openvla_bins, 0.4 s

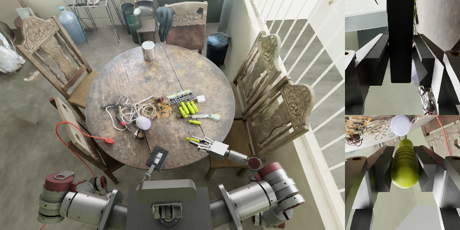R 122 148 1190, -84 -28 46, -54 57 -62, 21. L -120 315 1207, 43 -78 46, -12 46 88, 24. Camera 1276, -1 -51 -86

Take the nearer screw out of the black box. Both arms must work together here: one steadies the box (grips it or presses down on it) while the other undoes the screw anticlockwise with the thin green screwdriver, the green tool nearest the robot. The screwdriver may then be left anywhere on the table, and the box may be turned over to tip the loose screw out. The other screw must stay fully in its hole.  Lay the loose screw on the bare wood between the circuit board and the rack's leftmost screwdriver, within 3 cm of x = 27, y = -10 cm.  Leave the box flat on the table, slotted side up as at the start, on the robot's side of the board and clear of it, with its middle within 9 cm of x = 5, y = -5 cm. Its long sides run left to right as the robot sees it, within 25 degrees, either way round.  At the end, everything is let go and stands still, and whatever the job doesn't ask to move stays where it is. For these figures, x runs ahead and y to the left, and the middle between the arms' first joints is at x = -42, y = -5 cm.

128 128 128 128 128 128 0 130 125 128 130 125 131 0
